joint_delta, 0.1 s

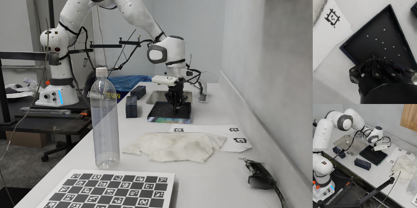R joints 4 35 -15 -112 17 146 -73, 604 -126 22, 0 0 -100, -77 64 0, 4. Camera 635 -1264 387, -10 95 -28, 99 11 -1

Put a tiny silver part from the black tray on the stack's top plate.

R535401455407483487576496
